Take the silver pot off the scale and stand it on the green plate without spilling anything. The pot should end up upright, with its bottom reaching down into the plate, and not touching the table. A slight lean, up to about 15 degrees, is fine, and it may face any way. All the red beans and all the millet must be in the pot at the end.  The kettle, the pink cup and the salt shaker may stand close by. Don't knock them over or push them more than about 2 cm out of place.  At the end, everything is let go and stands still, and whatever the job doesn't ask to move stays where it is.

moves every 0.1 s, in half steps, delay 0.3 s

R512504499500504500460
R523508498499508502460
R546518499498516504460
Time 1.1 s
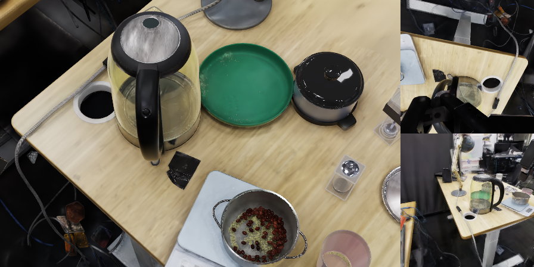C562 R432657328511597520414500551088e431568197

R559524499498522504467
R566528498498524504476
R564524499498522504486
R564524499497522505495
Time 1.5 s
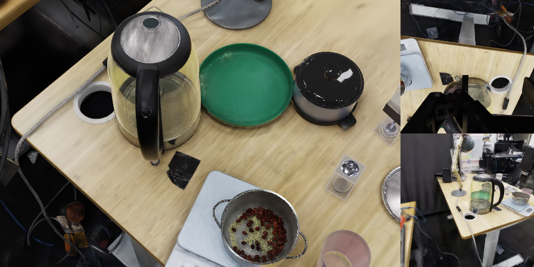C562 R439659327512598518419499559063e429567198

R563524501497522505500
R564526502498522504500
R564524502498522504500
R564526502498524504500
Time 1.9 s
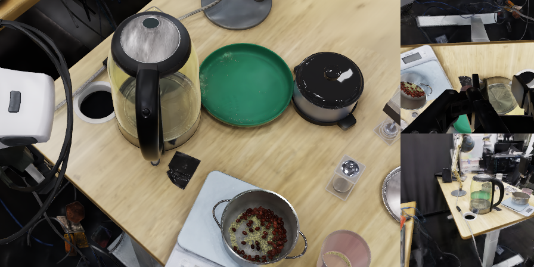C562 R452664326511598514431497572044e427565204

R563526503498524504500
R563524503498522504500
R563524503498522504500
R564524506498522504500
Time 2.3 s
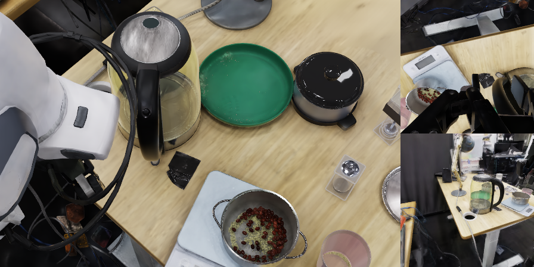C562 R466670326510599510445497583044e426561213

R563526508498522504500
R565524509497522505500
R565524509497524505500
R563524512498524504500
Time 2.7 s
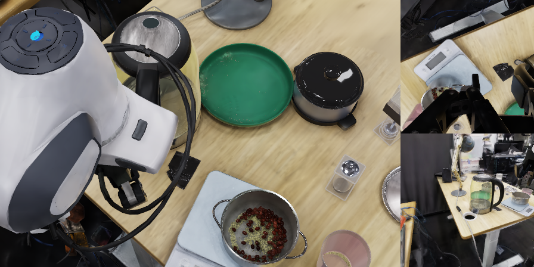C562 R479675327508599508460496591044e430557225

R563526512496522503500
R563524512496522503500
R564524515497522505500
R562526516498522504500
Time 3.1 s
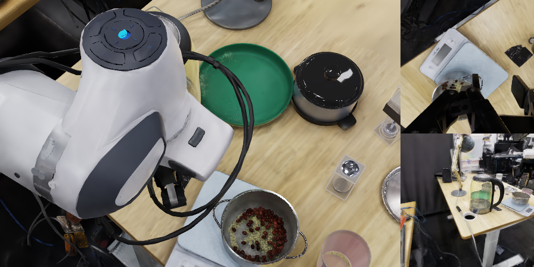C562 R493681329506600505477497597044e438554238

R562528516498524504500
R562530516498524504500
R560530515497522505500
R536518509497512501500
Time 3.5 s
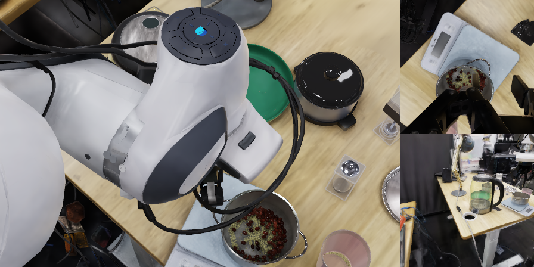C562 R506686331503600502494498600044e449554249

R528520507497506501500
R526520507500508500500
R537528508499508502500
R524520506
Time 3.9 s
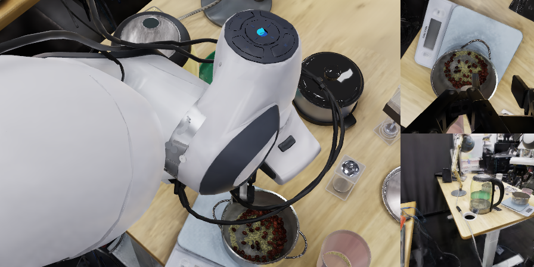C562 R516691334500600500507500600044e460556257

R511514505
R505514503
R511520501
R511518501
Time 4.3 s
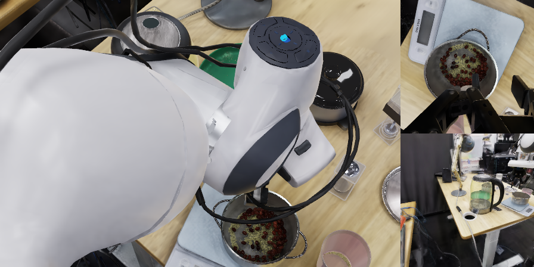C562 R521696335499600500511500599044e466558261

R510512503
R507512504
R508514502
R508514502
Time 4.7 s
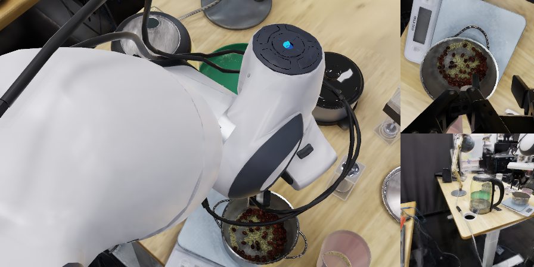C562 R522699335500600500511500599044e469559262

R506508501
hold
hold
hold
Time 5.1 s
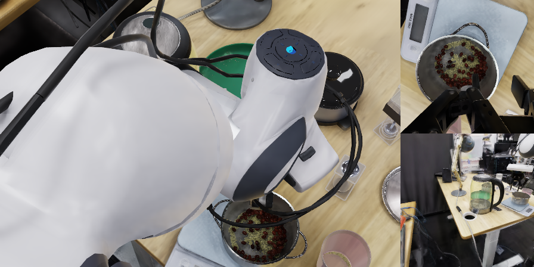C562 R523702335500600500511500599044e471560264

R505518507
R506532514
R507538517
R506522510
R504512502
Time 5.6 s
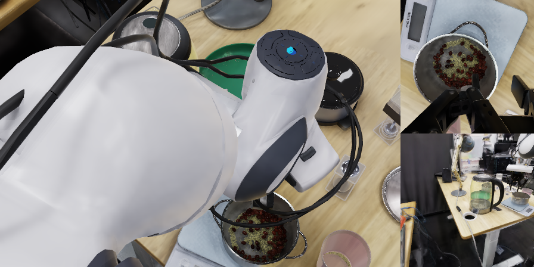C562 R524704336500600500511500599044e472560265

R500514500
R500518500
R500518500
R500514500
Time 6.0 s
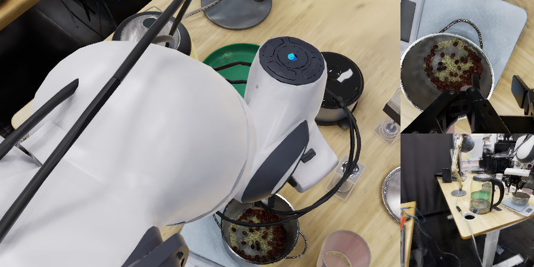C562 R525708338500600500511500599044e476563268

R499514502
R502510501500502500460
R502506501500502500460
R502504501500500500460
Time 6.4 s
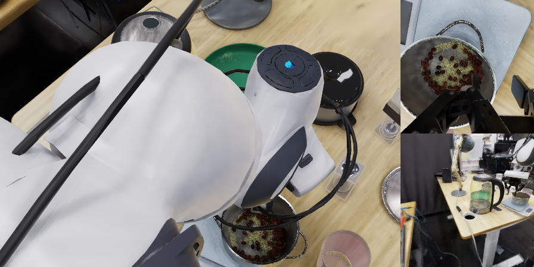C562 R524712338500600500511500599044e478564270

R500504500500500500467
R500502500500500500477
R500500500500500500486
R500500500500500500493
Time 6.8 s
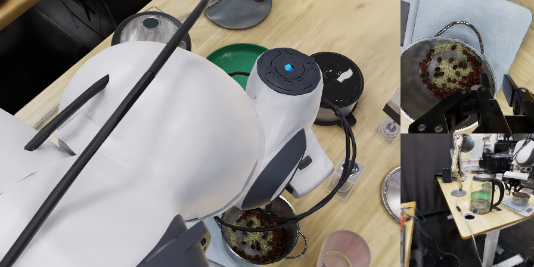C562 R525713338500600500511500599019e478565271

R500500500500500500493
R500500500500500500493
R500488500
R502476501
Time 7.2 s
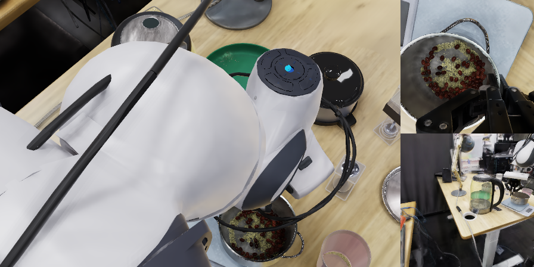C562 R525713338500600500511500599007e478565270

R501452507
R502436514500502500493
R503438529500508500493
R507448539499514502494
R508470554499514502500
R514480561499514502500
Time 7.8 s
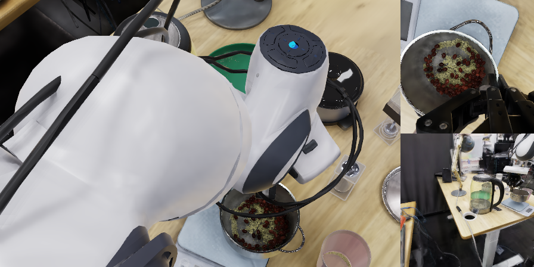C562 R526703340501600500513500599003e474562268

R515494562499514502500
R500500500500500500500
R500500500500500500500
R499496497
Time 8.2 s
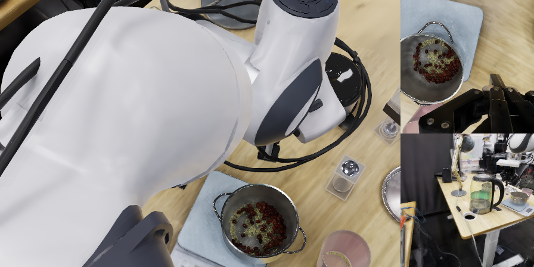C562 R528696352500600500524500597000e474563269

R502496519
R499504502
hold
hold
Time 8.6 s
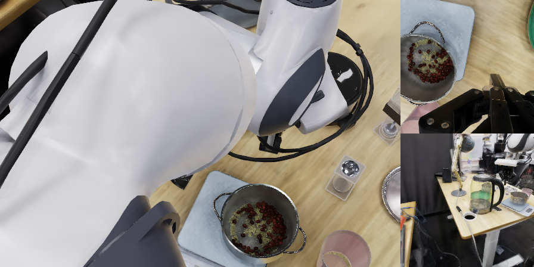C562 R528696353500600500525500597000e475563271

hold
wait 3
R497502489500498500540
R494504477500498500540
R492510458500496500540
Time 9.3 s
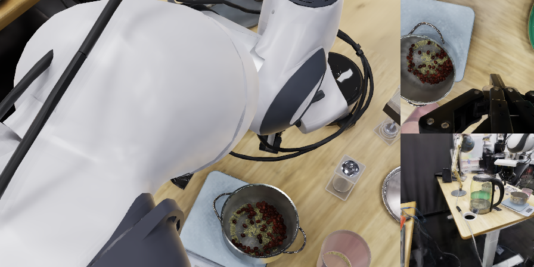C562 R528696353500600500525500597000e475564271

R493514449500494500533
R493526453500496500524
R494534463500496500516
R498524483500496500507
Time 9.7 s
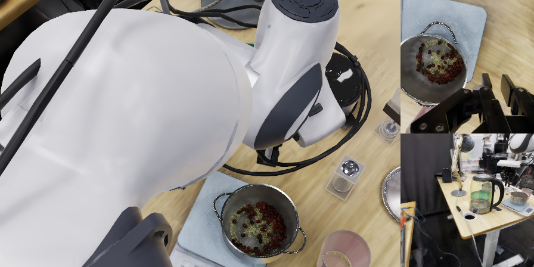C562 R527698347499600499523501597024e474562269

R503526495
R504530502
R504538502
R504524502
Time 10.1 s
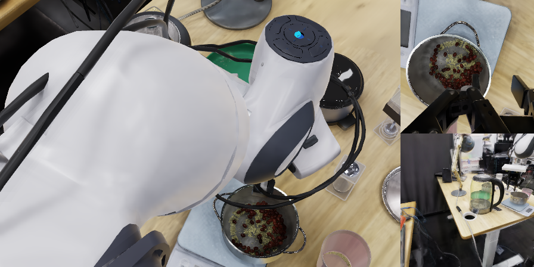C562 R525703341499600499520501598044e474562268

R504512502
R504512502
R502520501
R504520502
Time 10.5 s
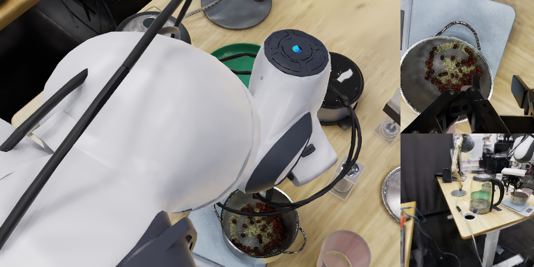C562 R526709341499600499520501598044e477564270

R504516502
R504512502
R503512504500502500460
R503508504500502500460
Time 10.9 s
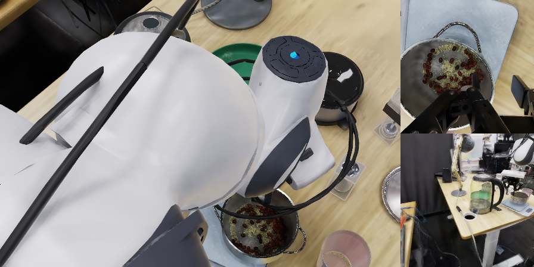C562 R525712340499600499520501598044e478565272

R504506502501500498460
R502504501501500498468
R502504501500500500477
R502502501500500500486
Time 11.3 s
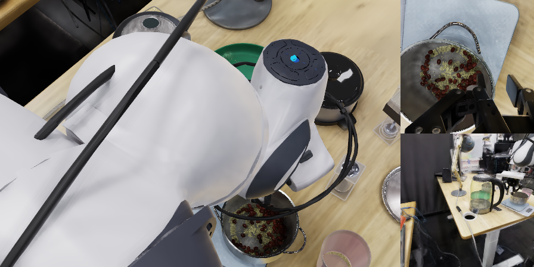C562 R526713341499600499520501598028e479566273

R502502501500500500493
R502502501500500500493
R502502501500500500493
hold
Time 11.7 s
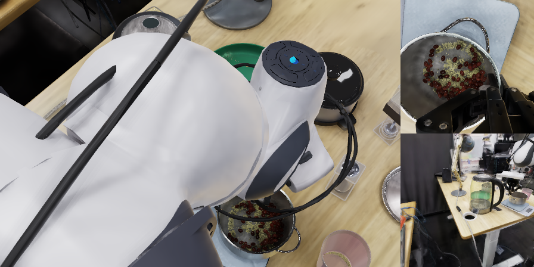C562 R526714341499600500520501598007e479566273

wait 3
R500490500
R502478501
R503450508
R502430514
R503432533500504500493
R505446543500508500493
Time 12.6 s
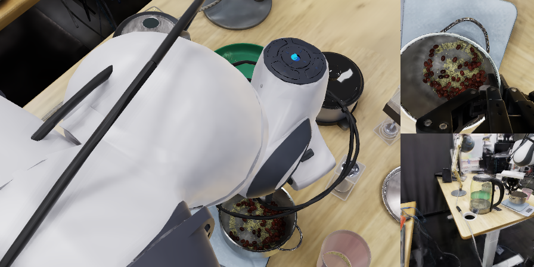C562 R526711341499600500520500598007e478565272

R509468556499508502493
R511478562497508501493
R514490568497508501493
R515496566498508499493
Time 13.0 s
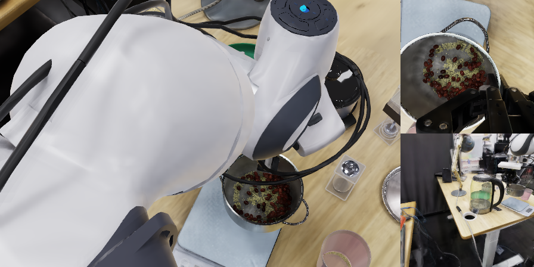C562 R528699349500600500524500597007e475563270

R514498565500508500493
R512498565500508500493
R507498569498508499493
R507498569498506499493
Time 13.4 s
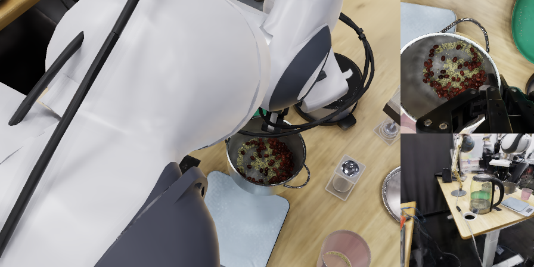C562 R530698363499600500529500596007e479568277

R503496569498508499493
R504496567500508500493
R498496569500508500493
R496498568497508501493
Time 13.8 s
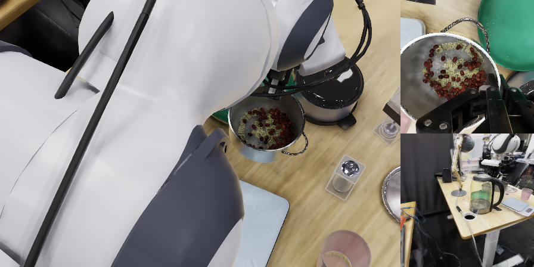C562 R532698377499600500534500594007e482575285

R494498569497508501493
R494496569498508499493
R493504566500508500493
R494510564500508500493
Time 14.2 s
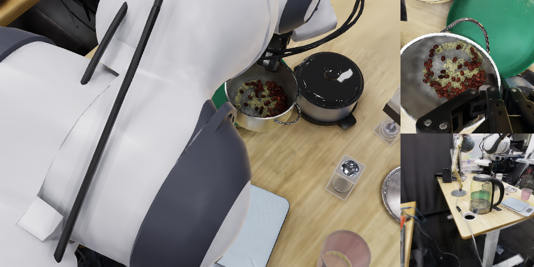C562 R531699392499600500540501592007e484584294

R498506539
R497512528
R496516525
R494524533
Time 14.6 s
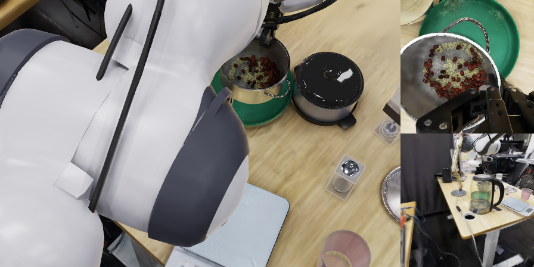C562 R530702405499600500544501590007e484594302

R496514521
R501506507
R502504501
R498514504
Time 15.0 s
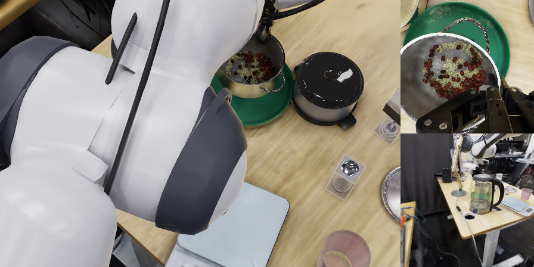C562 R529707410499600500544501590007e484601306

R498514508
R501508507
R500504504
R500506504
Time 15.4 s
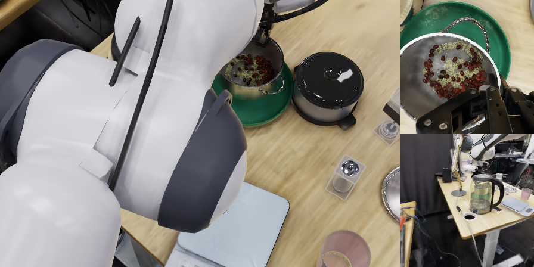C562 R529710411499600499545501590007e485604307

R499508506
R500502504
R501496503
R499490502
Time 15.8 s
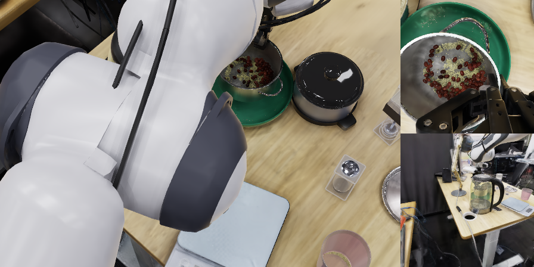C562 R529713412499600499544501590007e485606308

R500492500
R500492500
R500492500
R498494499
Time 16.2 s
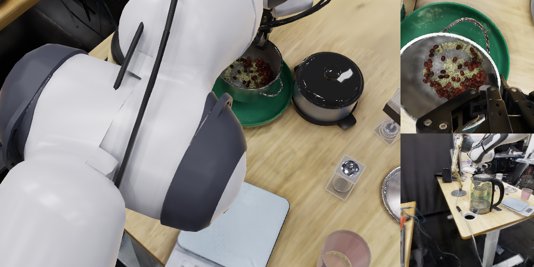C562 R529713412499600500545501590007e485607308

hold
hold
hold
hold
R498514499
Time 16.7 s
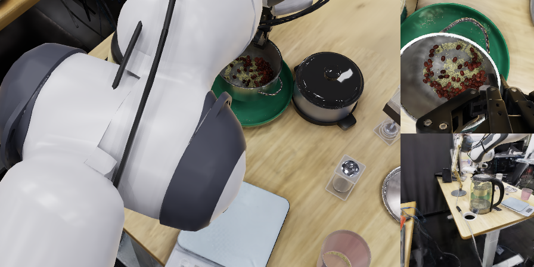C562 R529713412499600500545501589007e485606308

R498526499
R497530501
R499522502
R499512502
R499512502
R499512502
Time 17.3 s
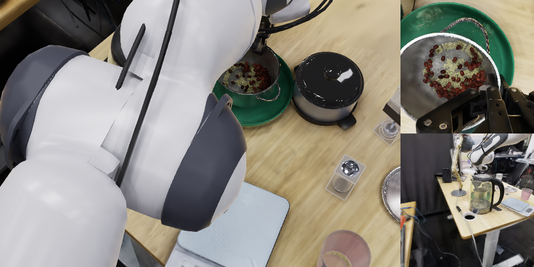C562 R528717412499600499545501589007e485608309

R499512502
R502512501
R502512501
R502512501
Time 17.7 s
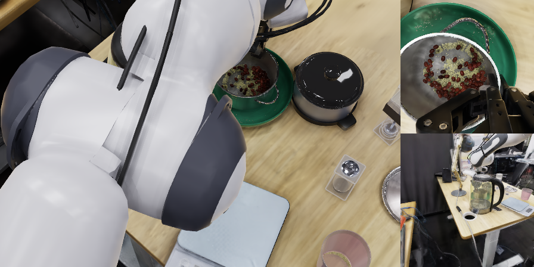C562 R528719411499600499545501589007e485609309

R502512501
R502512501
R502512501
R502512501
R502512501
R502512501
R502512501
R502510501500500500538
R502510501500500500538
R502492501500500500536
R500464504501500498527
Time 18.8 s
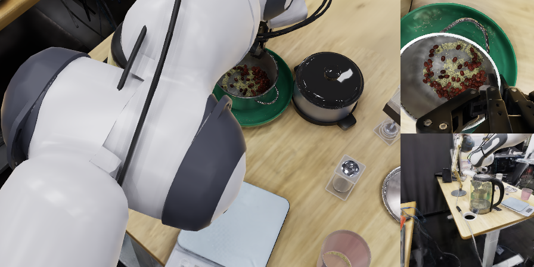C562 R528720411499600500545501589007e485609309

R497436501498500499519
R496430495497500501510
R500432496
R499432497
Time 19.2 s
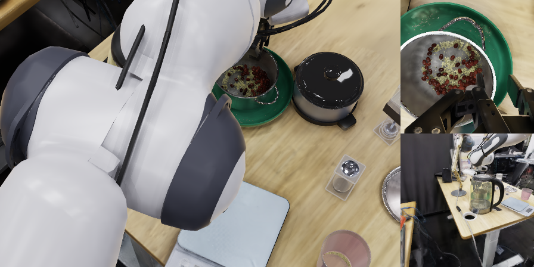C562 R528716412500600500545500589038e485608309

R497460496
R496488498
R496508498
hold
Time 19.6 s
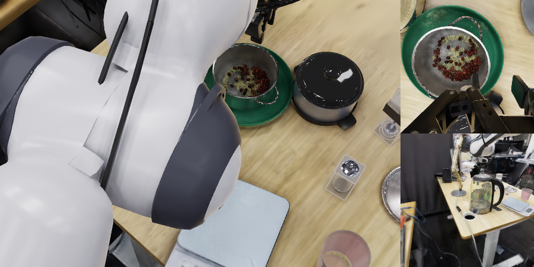C562 R528702412500600499545501589045e483602307

R498496499
R498496499
hold
hold
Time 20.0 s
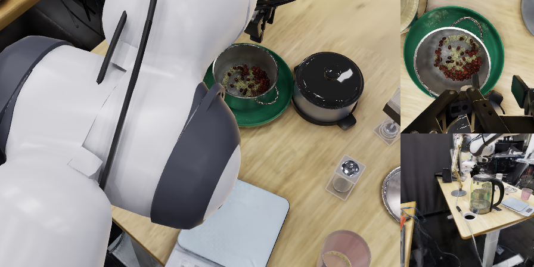C562 R528702412500600499545501589045e483601306

hold
hold
hold
hold
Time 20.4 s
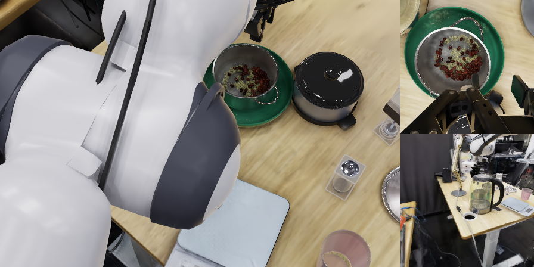C562 R528702412499600499545501589045e483601306

hold
hold
hold
hold
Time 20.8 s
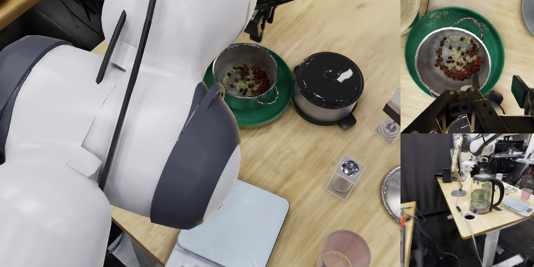C562 R528702412499600499545501589045e483601306

hold
hold
hold
hold
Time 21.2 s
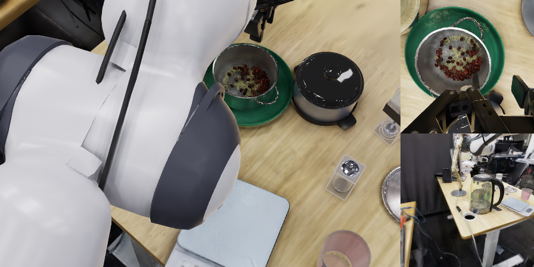C562 R528702412499600499545501589045e483601306

done
